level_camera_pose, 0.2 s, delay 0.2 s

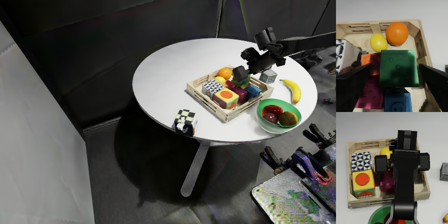R 320 472 698, -30 79 54, 88 1 48, 86. Camera 569, -5 70 71, 100 7 0
R580618425470579554588501548086

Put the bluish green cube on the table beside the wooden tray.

R580619424470579554588501547031
